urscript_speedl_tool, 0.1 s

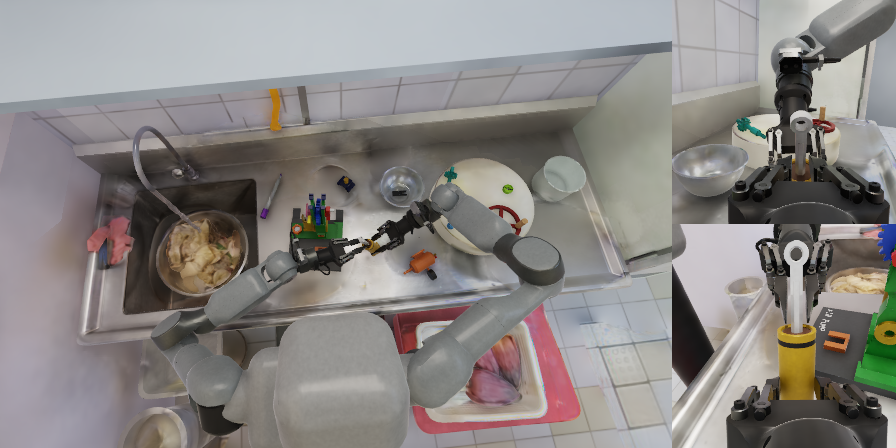R 107 1156 324, -72 59 -36, -39 8 92, 38. L 82 1083 320, 93 14 34, 35 -6 -93, 21. Camera 1285, -1 94 34, 100 2 0

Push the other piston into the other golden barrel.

speedl(in_tool([0.008, 0.003, 0.001, -0.02, 0.02, -0.02]), a=5) # right
rq_move(255) # right
speedl(in_tool([0.000, -0.001, -0.003, 0.00, 0.00, 0.00]), a=5) # left
rq_move(187) # left
